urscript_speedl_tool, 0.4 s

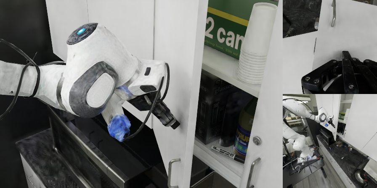R 81 549 714, 57 80 20, -36 1 93, 1. Camera 1281, 0 54 84, 100 0 0

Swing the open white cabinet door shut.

speedl(in_tool([-0.096, -0.021, 0.072, -0.12, -0.03, -0.16]), a=5)
rq_move(255)
